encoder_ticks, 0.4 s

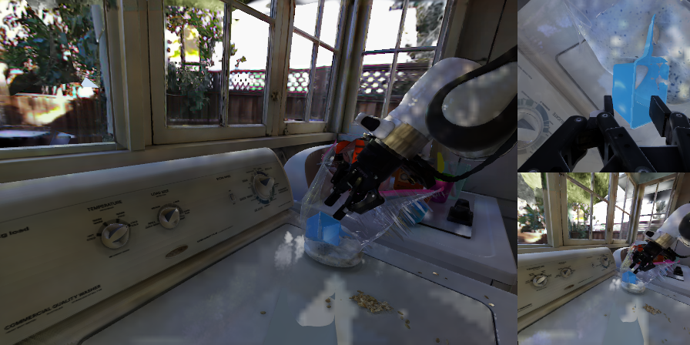R joints 5 23 15 -119 15 171 -71, 666 229 103, 42 28 -87, -88 35 -32, 42. Camera 347 679 313, 78 -57 -26, -57 -82 7
2102,2311,2215,691,2217,3995,1244,42

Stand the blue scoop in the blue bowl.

2123,2361,2198,727,2212,4015,1265,42
